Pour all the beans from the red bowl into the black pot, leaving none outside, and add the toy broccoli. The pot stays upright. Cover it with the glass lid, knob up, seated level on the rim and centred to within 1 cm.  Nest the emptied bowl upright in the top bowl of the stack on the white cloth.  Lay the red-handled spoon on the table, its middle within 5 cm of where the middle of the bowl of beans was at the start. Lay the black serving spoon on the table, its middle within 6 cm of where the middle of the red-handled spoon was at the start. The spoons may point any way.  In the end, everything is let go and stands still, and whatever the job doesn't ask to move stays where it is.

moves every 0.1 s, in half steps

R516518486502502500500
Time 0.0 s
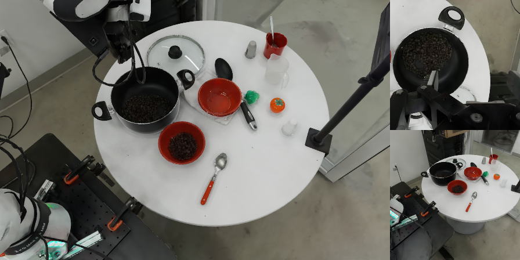C564 R443650381473596511428472563088e401540280

R533536470504504501500
R551552457506506501500
R560562450508508503500
R562564448508508503500
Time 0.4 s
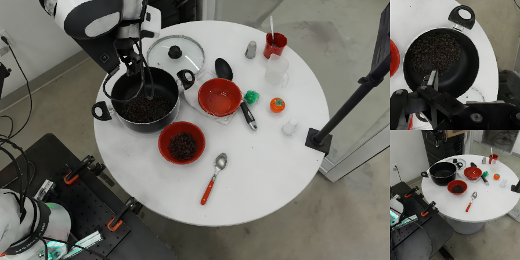C564 R449657375473595513430471565088e403540281

R545546466508506503500
R543546468508504501500
R545548468508504501500
R552554459510506501500
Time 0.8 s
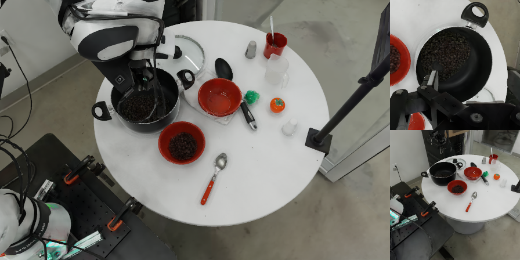C564 R456664369472595516432469567088e406540282

R543544466508506501500
R548548464508506501489
R550550465508506501489
R556556460508506501492
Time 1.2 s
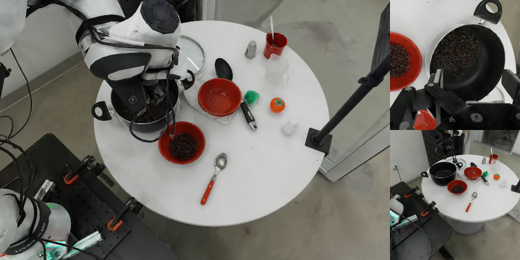C564 R462671363471594520435466568077e409541285

R547546466506504499500
R550548465506504499490
R552552465508506499489
R557558458508506501490
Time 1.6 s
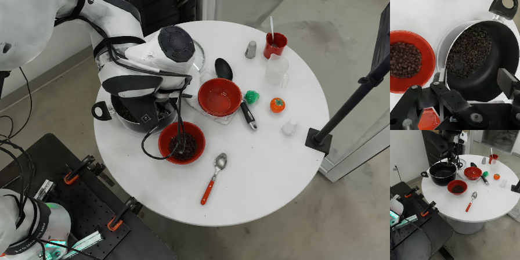C564 R469679357471593523437464569067e414542288

R548548464506506501500
R550550463506506501489
R556550466506506499489
R564556463508506499491
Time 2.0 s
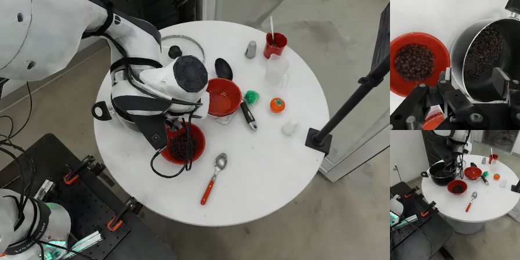C564 R475686350471592526440461570056e419544291

R557544472506504499500
R561548470506504499489
R565552469506504499489
R572558466508506499492
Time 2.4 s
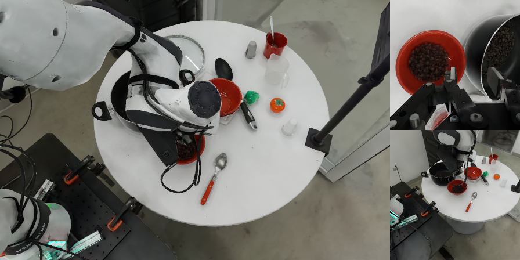C564 R481693344471591530443459571044e426547295

R561548472506504499500
R563552469506506499496
R565554467506506501495
R570560464506506501495
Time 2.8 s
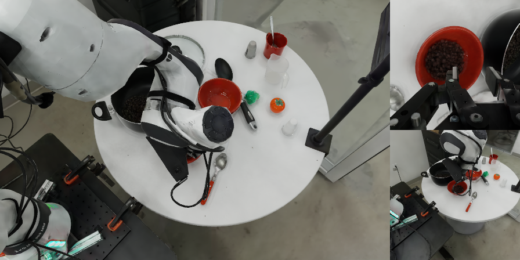C564 R488700338472590533446457572040e433551298

R559548470506504501500
R557550472506504501500
R554548477508504501500
R552546479508504501500
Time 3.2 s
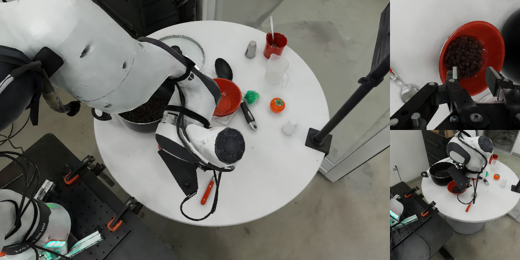C564 R495708333473590534448457573040e441556300

R547542481508504503500
R540534488508502503500
R533530495508500503500
R526526502508500501500
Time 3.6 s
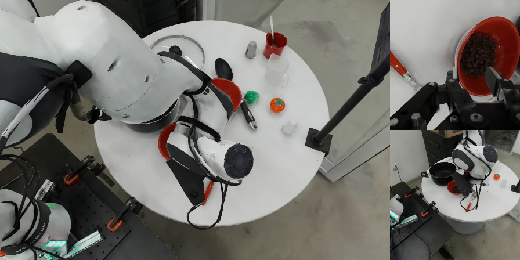C564 R499713329473589536449455574040e446560301

R521522505506500501500
R519520507506500501500
R517518507506500501500
R519518507506500501500
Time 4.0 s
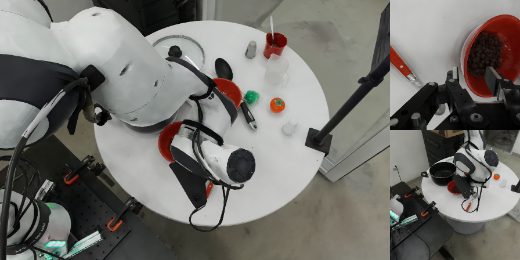C564 R501717328473589536450455574040e449563302

R517518507506500501500
R517514507506500501500
R515508508506500501500
R513504510506500501500
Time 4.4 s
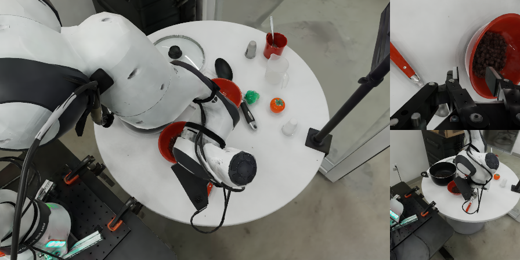C564 R502719328473589536450455574040e451565302

R511500510506500501500
R510498512506500499500
R509496509506500499500
R509498507
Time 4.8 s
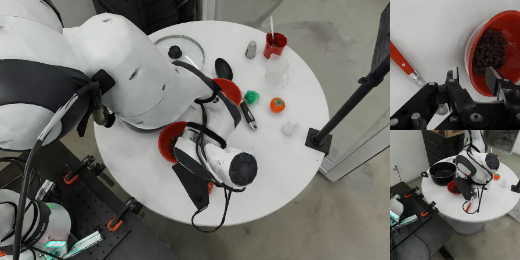C564 R502719329473589537450454573040e451565302

R505498505
hold
hold
hold
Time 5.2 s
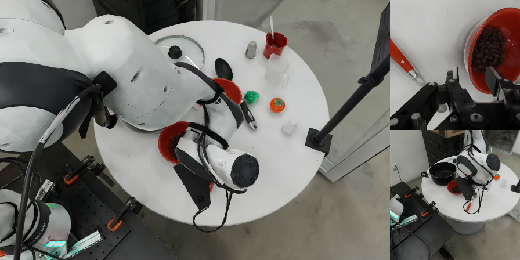C564 R503718329473588539450453573040e452565302

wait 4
R493516507
R488532514
R483546518
R486552516
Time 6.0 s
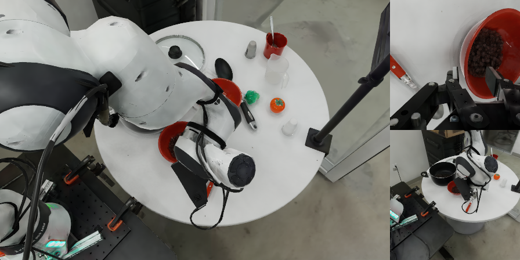C564 R500721332472587540451451572040e453567303

R492550513
R499540508
R503534505
R506526503
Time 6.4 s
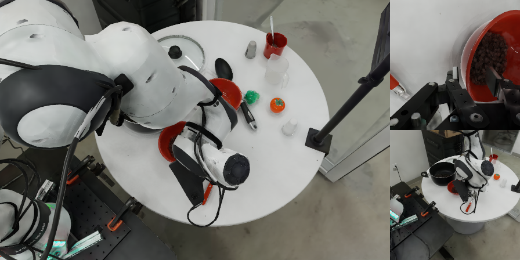C564 R498727334471587540451451572040e455571305

R506524503
R504524503
R504524503
R502524500
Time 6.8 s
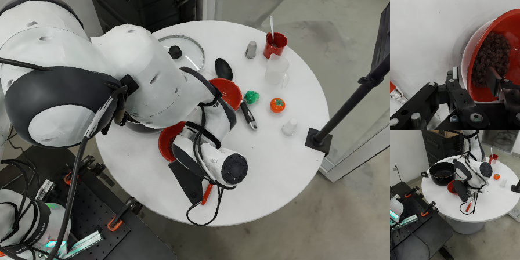C564 R498730335471587540451451572040e456572306

R504518499
R507514495
R509508495497500495488
R509506493497500495488
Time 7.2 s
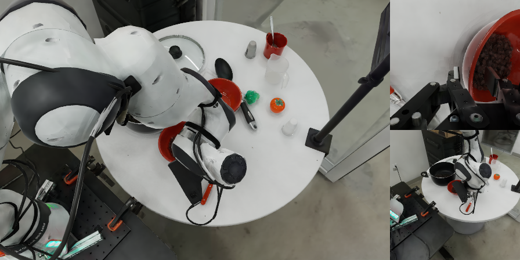C564 R497731335471587540450451572033e456573307

R509504493497500495491
R507506493
R505504495
R503504496
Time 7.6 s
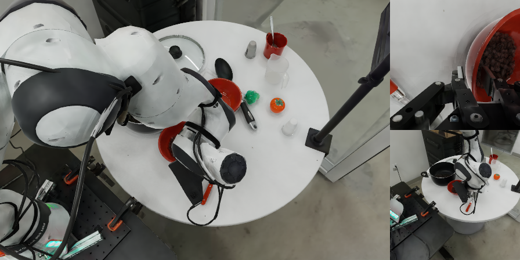C564 R499731335473588539450453572028e457573307

hold
hold
hold
hold
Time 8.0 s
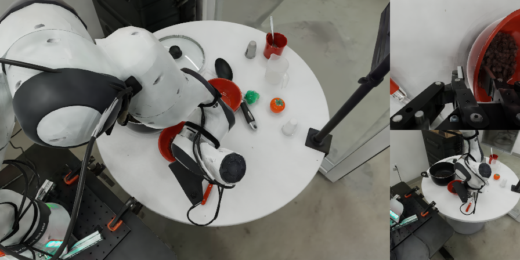C564 R499732335473588539450453573028e457574307

R498498500500500502487
R498498500500500502487
R498498500500500502490
hold
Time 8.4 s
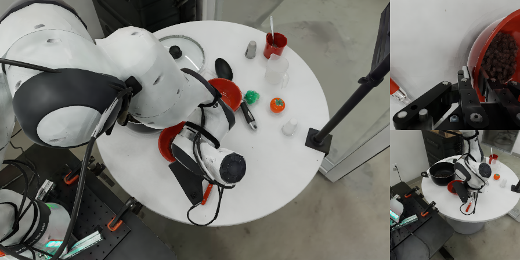C564 R499732335473588539450453573015e457574307

hold
hold
hold
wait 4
R500498502500500502484
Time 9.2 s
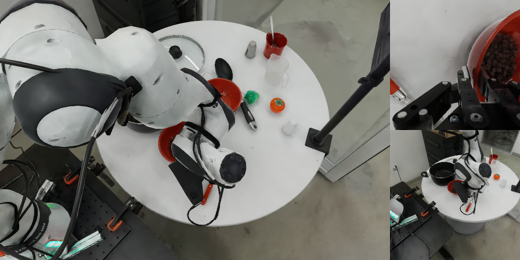C564 R498732335473588538449453572015e457574307

R500498502500500500484
R500498502500500500487
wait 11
R507474495
R512450490
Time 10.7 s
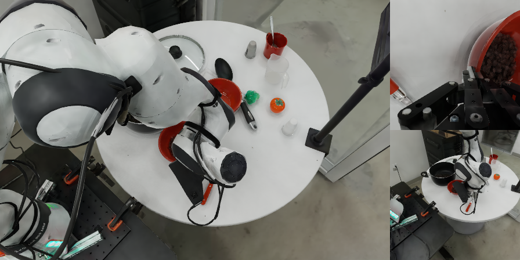C564 R499731335473588538450453573003e456573306

R512406490500504502497
R507368491497508506497
R490340497495516509497
R470324500492520513497
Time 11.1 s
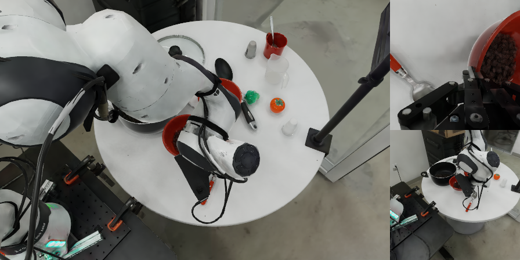C564 R503716334471588538455453576003e450565303

R427342516490522515497
R389366526490524517497
R372410532490522515497
R368446529490518513497
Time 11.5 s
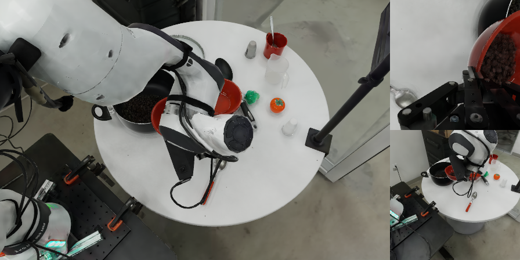C564 R491697340468587537468453582003e436552298

R377470523490516511497
R412486509491512505497
R422492511492514503497
R423494515492516503497
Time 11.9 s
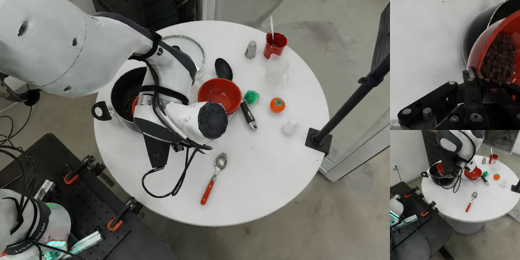C564 R477695344464586535476455586003e428548296

R414494524492518503497
R430492522494514501497
R426492524496514501497
R424490525496516501497
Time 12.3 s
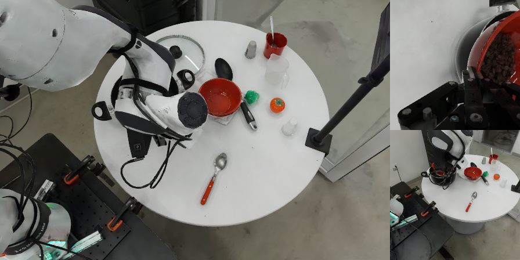C564 R465695348462586534483458589003e423546295

R417490528494518501497
R432492521496516499497
R428490522494516499497
R426490524496518501497
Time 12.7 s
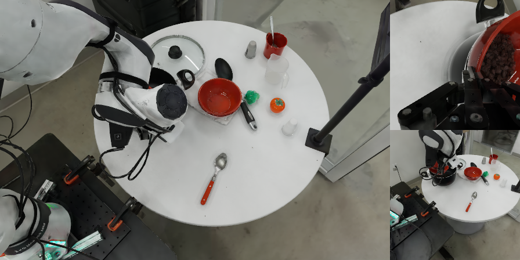C564 R454695353460586533491460591003e419545295

R417492526493518503497
R432492521496514501497
R432492521494514501497
R435492519494516499497
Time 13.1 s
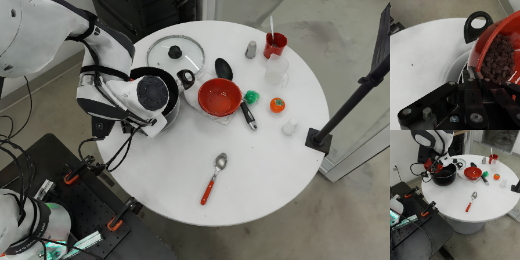C564 R443694357458585533498463593003e415543294

R437494519494516499497
R441494516496514499497
R458494508496512497497
R469494504498510498497
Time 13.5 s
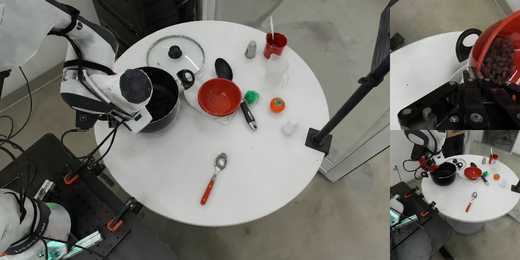C564 R434694361457584533503465594003e412543294

R477496503499510496497
R479496503499510496497
R482496501499508496497
R482496501499508496497
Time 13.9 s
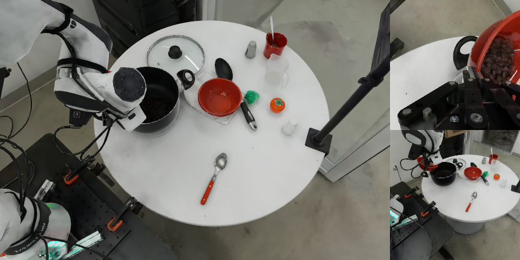C564 R430693362457584533507467594003e411543294

R484496500499508494497
R486496500499508494497
R486496498499506494497
R492496497499506494497
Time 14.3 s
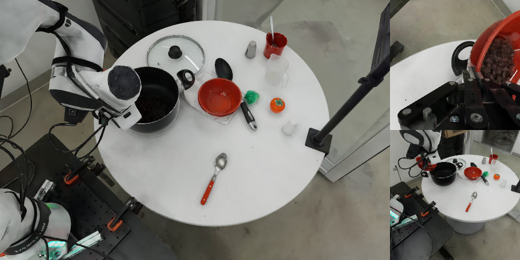C564 R427693363457584533508467594003e410542294

R499496496499504494497
R503498494501504494497
R503498492501504492497
R503498492501504492497
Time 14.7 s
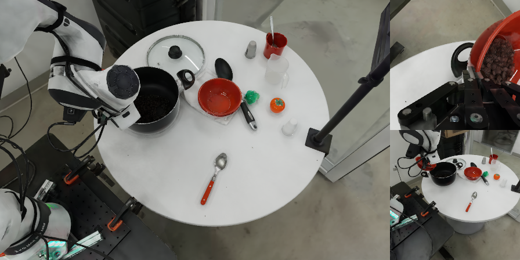C564 R427693364457584533509468594003e410542294

R503498492501504492497
R501496492501502494497
R501496494
R500496498
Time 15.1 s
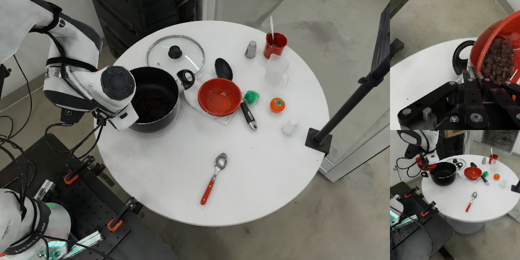C564 R427693363460585534510467594003e409542293

hold
hold
hold
hold
R502504500
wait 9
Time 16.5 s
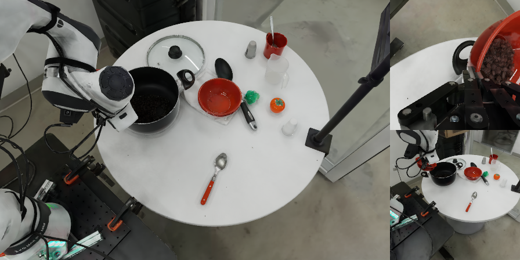C564 R427693362460585534509467594003e408542292

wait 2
R503500505
R503498505
R503498505
hold
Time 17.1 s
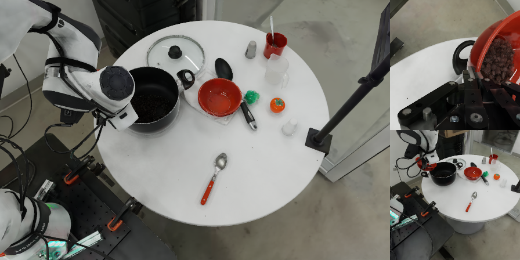C564 R427693363460585534509467594003e409542292

hold
hold
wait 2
R508496503497500510497
R513494506493500519497
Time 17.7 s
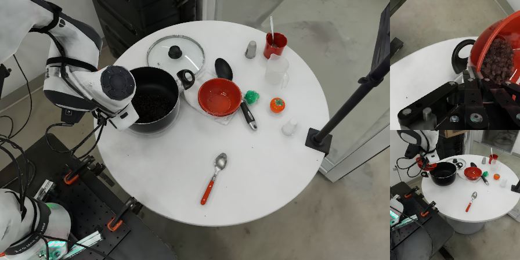C564 R428693363459585534509467594003e409542293

R523488509487500534497
R533486513483500546497
R540488514478500553497
R546492515476500555497
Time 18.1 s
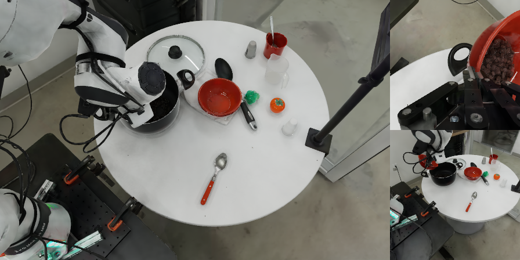C564 R432690365443577530515474595003e416545297

R546498515474500557497
R542502516474498557497
R540504516474498555497
R538504516474496555497
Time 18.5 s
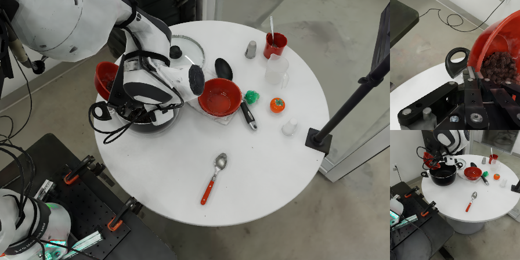C564 R439689367425562525521487597003e429553307

R536502513474496553497
R535500511474494551497
R535500509475494549497
R535500509477494549497
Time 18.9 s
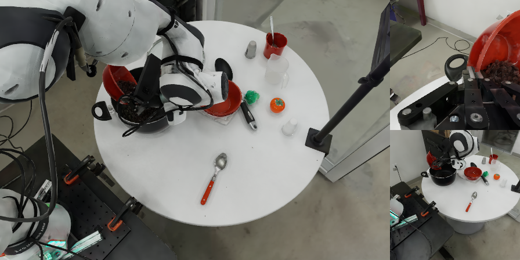C564 R445689370413545520523500597003e441565315

R535500509477494549497
R537500509476494551497
R537500509476492551497
R535500509477492549497
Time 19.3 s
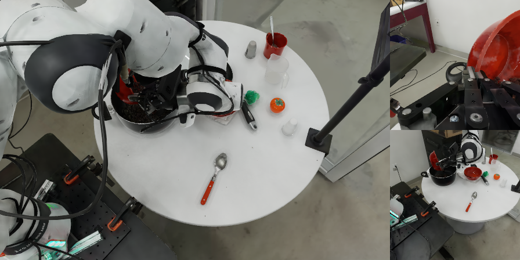C564 R450690371405526518521512597003e452578319

R525500508480492538497
R523498507483492534497
R519492507484492530497
R519486509486494530497
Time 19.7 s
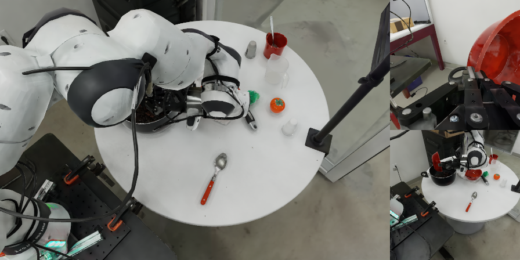C564 R453692372402513515518521596003e459591321

R517486509486494526497
R519486509486496526497
R519486509486496528497
R519484509488496527497
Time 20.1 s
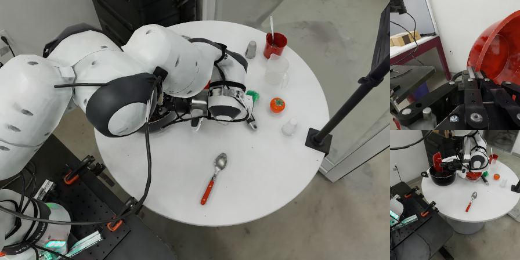C564 R455692373401503514515526595003e462599321

R513486508491496521497
R509486507492496515497
R505482507492496511497
R503478507495496509497
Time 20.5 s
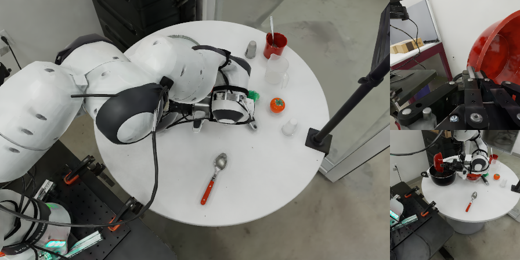C564 R456693373401499514513528595003e464604320

R501476506495498507497
R501476504495498507497
R502482502495498505497
R500488500
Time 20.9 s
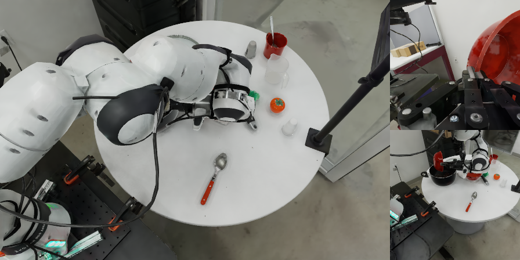C564 R457691374401497513511530595003e464604320

R500496498
hold
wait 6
R504484499503500492497
R508468499506498485497
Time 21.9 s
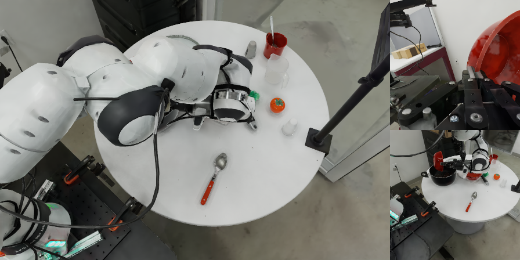C564 R457690374401496513511531595003e464604320

R530460500512498471497
R549456499518498458497
R567468498522498447497
R578480495522498443497
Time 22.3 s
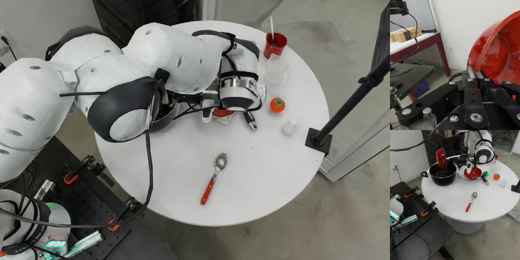C564 R465685375401511512514522597003e463597319

R582494494525496441497
R580504493524496443497
R579512495524494443497
R579516497524494443497
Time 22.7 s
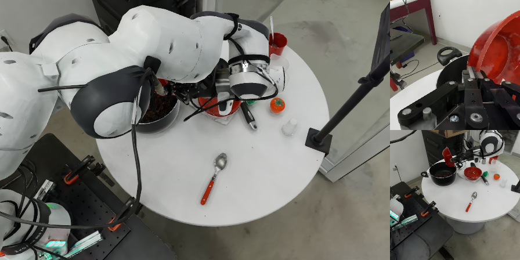C564 R478685376407534515518507598003e461589317

R581518498524494443497
R581516496525494441497
R580514493523494441497
R578512491522492443497
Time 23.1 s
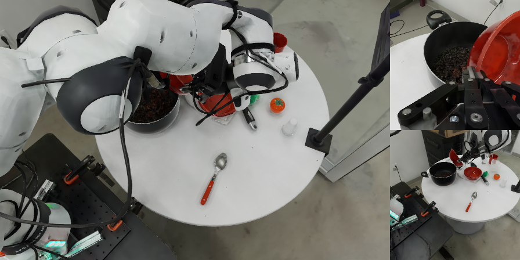C564 R492688377419556519517491598003e459585316

R576508491522492443497
R574508489522492443497
R575508487522494443497
R573508484522494443497
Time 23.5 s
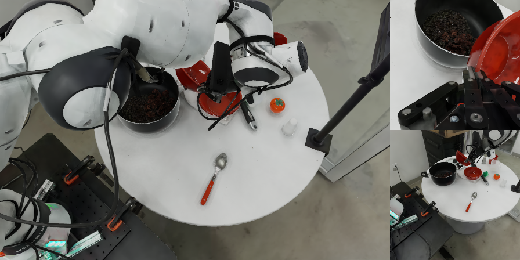C564 R505690379436573525511476597003e456580315

R571512484522492445497
R569514484522492445497
R565524485522494445497
R562532489522494445497
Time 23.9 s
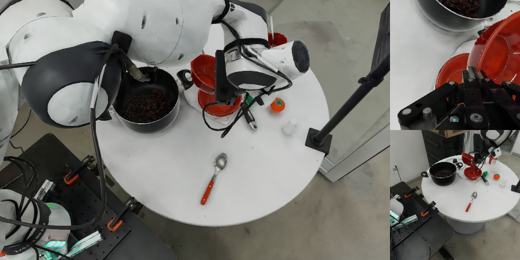C564 R518694379456584532501465594003e454576314

R552544489522494445497
R542552488522494445497
R528558488522494445497
R518562486522494447497
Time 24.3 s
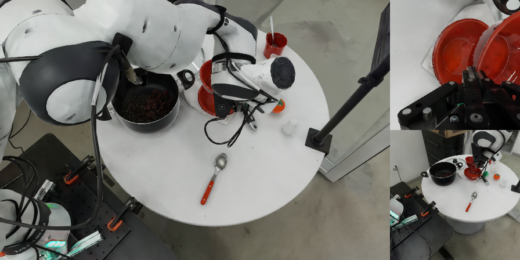C564 R527703380477588542490455589003e453575314

R505562482514496460497
R499560478508496475497
R501554476502496484497
R505544479500498488497
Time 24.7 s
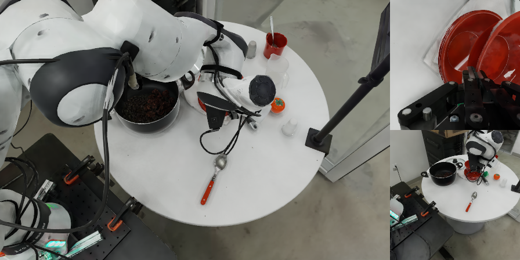C564 R526712379486588546484452586003e454577315

R507538483499498490497
R508530487499498490497
R509526491501498490497
R511524492501498490497
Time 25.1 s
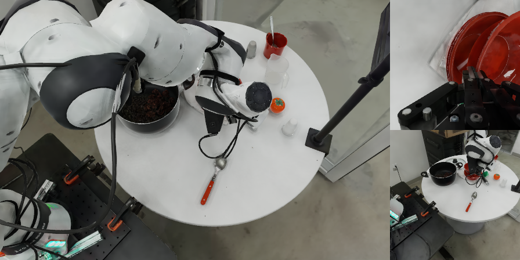C564 R525717378486588546484452586003e456579315

R513522492501498490497
R513524492499498490497
R513524492499498490497
R513520494499498492497
